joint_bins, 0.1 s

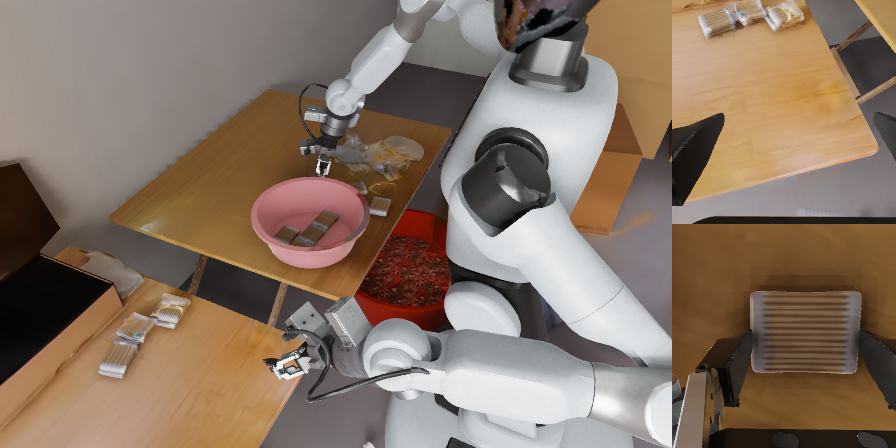R joints 36 55 -126 68 116 -22 -11, 576 -340 13, 24 11 -97, 40 -92 0, 69. L joints 121 -70 -71 -136 -27 27 28, 293 341 182, 79 -20 -58, -24 -97 0, 98. Camera -51 834 970, 33 -69 -65, -90 -43 0

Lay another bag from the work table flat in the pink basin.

128 128 128 128 127 128 127 146 128 128 128 128 128 128 128 255
